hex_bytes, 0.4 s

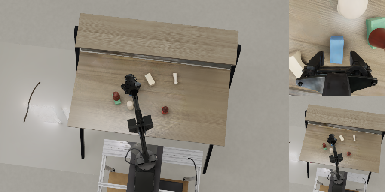R -66 1965 479, 1 100 -1, -99 1 -11, 50. Camera 2019, 0 98 22, 100 0 0

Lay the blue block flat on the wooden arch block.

8047F8800800800800013
